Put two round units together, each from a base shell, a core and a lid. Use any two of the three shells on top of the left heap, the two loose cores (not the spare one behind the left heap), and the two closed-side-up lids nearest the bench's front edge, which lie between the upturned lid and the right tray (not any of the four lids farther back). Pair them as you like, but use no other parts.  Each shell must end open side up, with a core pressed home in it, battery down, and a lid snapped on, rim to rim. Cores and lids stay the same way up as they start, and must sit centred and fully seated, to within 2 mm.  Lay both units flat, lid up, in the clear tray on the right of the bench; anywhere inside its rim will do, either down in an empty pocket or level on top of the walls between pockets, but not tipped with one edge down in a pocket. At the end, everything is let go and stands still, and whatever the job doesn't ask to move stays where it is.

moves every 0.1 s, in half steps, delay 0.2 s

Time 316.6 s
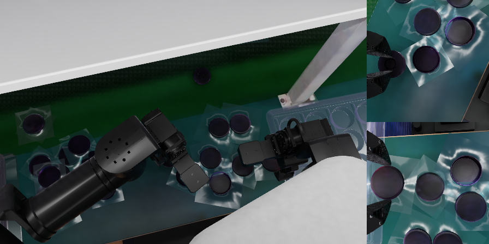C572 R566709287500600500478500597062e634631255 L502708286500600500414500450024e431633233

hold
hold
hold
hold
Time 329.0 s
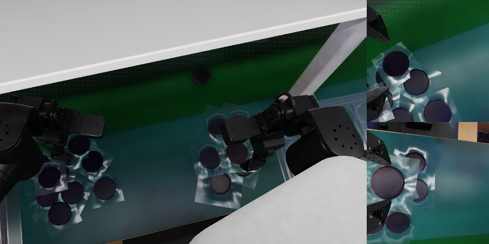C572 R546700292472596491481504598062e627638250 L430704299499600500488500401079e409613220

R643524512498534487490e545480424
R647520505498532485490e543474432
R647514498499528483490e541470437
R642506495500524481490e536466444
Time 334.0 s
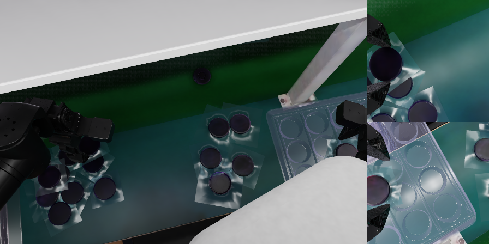C572 R608703291482598495528510596078e645625218 L441711298514599497481500402060e411616221

R479490502498500512500e505494506 L519490493508502482490
R479486502499500510500 L518486495508502482490
R477486499496502511500 L519484493509502484490
R477486499496500511500 L516486495507500485490
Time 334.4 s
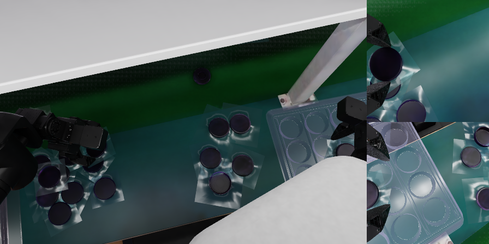C572 R602701291474596493527514595078e645626219 L446709297528596503479510403060e409615216

R468478502497500516500 L532478491509502478490
R454470500495502522500 L541468490515504471490
R449466501494502525500e498502506 L542466486516504469490
R449464501494502525500e501500509 L543466484514504469490
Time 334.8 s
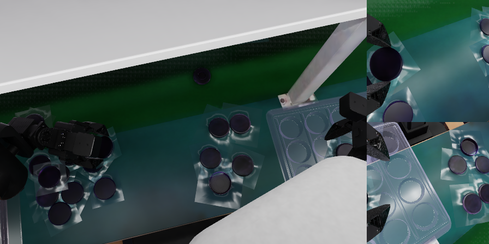C572 R595697290462592490525521594078e644627219 L453705295544589510480521404060e407613211

R455464503495502522500 L542466486514504469490
R451464501495502523500 L542466486514504469490
R449464501494500525500 L542468486514502469490
R451464501494500525500e498504508 L542468486514502469490
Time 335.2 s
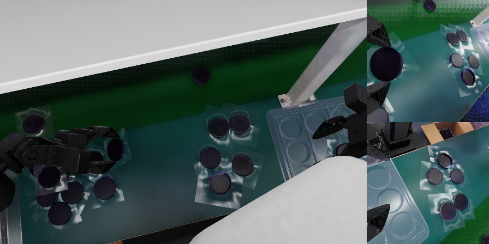C572 R584690289446583486521530593078e642629220 L464697292564575517483536408060e406612207

R451466501495502523500e499500508 L542468486515504467490
R456466501495502522500 L545466489515504467490
R452466499495502523500 L545468489514504469490
R450466499494502525500 L547466490515504467490
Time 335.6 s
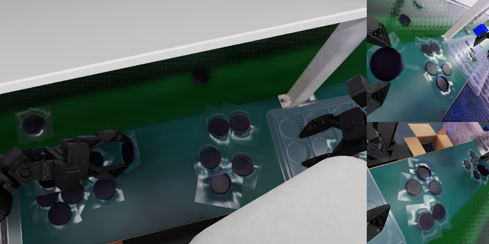C572 R573683288432571483515537592078e640631221 L474690289581555522491549413060e407615206

R450466499494502525500e491510508 L547466490515502467490
R448464498492500525500e494506511 L547468490515502467490e523534514
R452466499493500523500 L546466487515504467490
R450466499494502525500 L547470485514504469490
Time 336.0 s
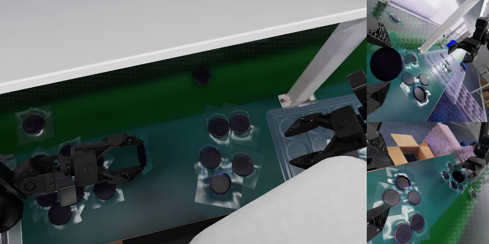C572 R562675288420556480508544590078e637635222 L484682286592530525502560420060e412622207

R453468498492502525500 L545470489513504471490
R454470498493500523500e486512506 L543472490513504471490
R466478500497500516500e496504507 L530478497511502478490
R481488500498500508500 L519488500506500487490
